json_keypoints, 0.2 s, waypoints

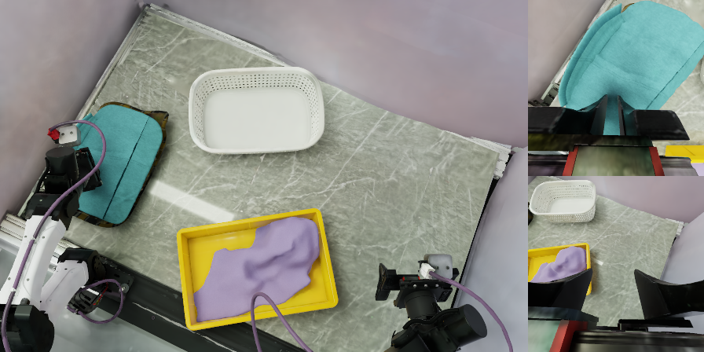R 295 -357 259, 81 40 -44, 43 -90 -2, 86. L 228 410 102, 58 37 -73, 59 -80 6, 20. Camera 87 -132 1241, 26 12 -96, 41 -91 0
{"right": {"points": [197.8, -405.2, 311.9, 271.6, -309.5, 260.5, 317.7, -405.4, 258.4]}, "left": {"points": [158.3, 365.7, 189.0, 239.5, 394.2, 103.0, 215.8, 426.4, 100.6]}}

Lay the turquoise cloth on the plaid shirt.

{"left": {"points": [159.1, 342.2, 247.9, 241.7, 370.0, 163.1, 218.9, 402.1, 160.6]}}
